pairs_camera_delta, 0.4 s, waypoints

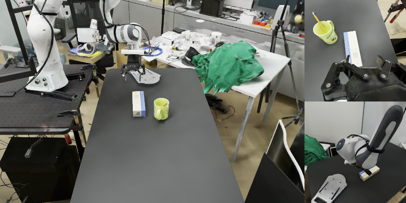R -120 -123 1458, -4 100 -3, -100 -4 7, 88. Camera 876, 0 -82 -58

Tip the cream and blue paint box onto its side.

position x=+28 y=+34 z=+62 rotation rx=-2.6 ry=-8.6 rz=-4.7
